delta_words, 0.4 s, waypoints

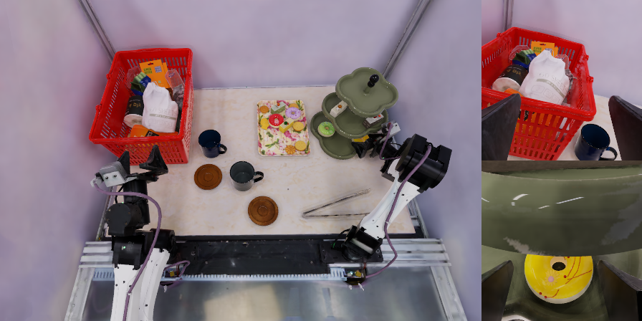R 464 915 604, -44 17 88, 90 3 44, 83. L -298 608 375, -15 -31 94, 97 -25 8, 86. Camera 954, -3 87 49, 100 4 0

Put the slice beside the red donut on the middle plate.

R right 8 up 19 near 77 tipnear 2 ccw 1 tipleft 1 open 1 L right 0
